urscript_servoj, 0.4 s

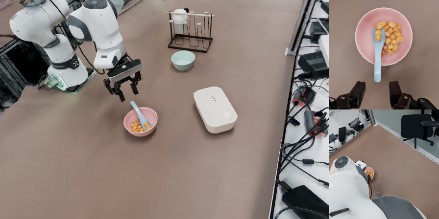R joints -6 -7 -7 -155 -5 152 26, 414 -97 108, 6 -4 -100, -55 -84 0, 41. Camera 882 -599 742, -35 56 -75, 91 41 -12
servoj([-0.1045, -0.1228, -0.1234, -2.7033, -0.0958, 2.6519, 0.4519])
rq_move(90)

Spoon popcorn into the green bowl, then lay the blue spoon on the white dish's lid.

servoj([-0.1039, -0.0277, -0.1219, -2.6901, -0.0946, 2.7282, 0.4647])
rq_move(96)
